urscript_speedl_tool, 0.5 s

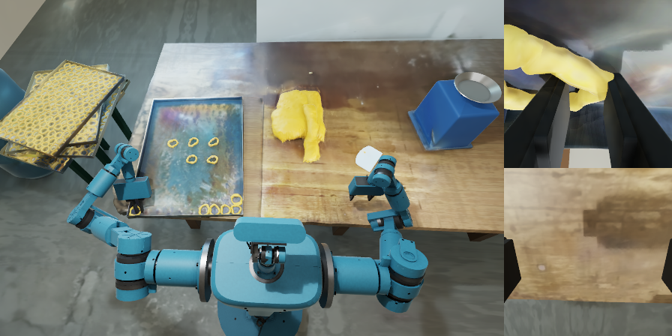R 467 1129 506, 1 100 0, 100 -1 -1, 72. L -534 1194 479, 5 83 -56, 99 0 10, 17. Camera 1215, -1 86 50, 100 1 0

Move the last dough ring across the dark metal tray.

speedl(in_tool([0.000, 0.000, 0.000, 0.00, 0.00, 0.00]), a=5) # right
rq_move(0) # right
speedl(in_tool([-0.001, 0.000, 0.001, 0.02, -0.02, 0.01]), a=5) # left
rq_move(245) # left
